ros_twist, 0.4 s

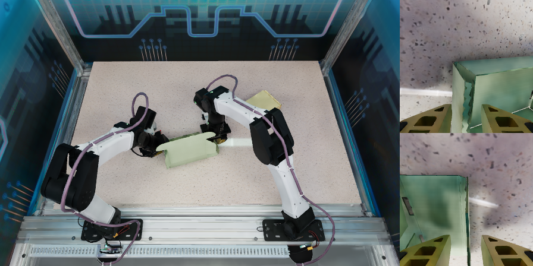R 325 -47 22, -17 0 -99, 28 -96 -5, 25. L 288 149 44, 22 -37 -90, 32 -84 43, 26. Camera -167 7 946, 50 0 -86, 0 -100 0

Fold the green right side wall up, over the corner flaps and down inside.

right_twist: {linear: {x: 0.021, y: 0.007, z: 0.003}, angular: {x: 0.04, y: -0.15, z: 0.00}}
right_gripper: {position: 0.012}
left_twist: {linear: {x: 0.014, y: -0.007, z: -0.002}, angular: {x: 0.00, y: 0.00, z: -0.08}}
left_gripper: {position: 0.026}
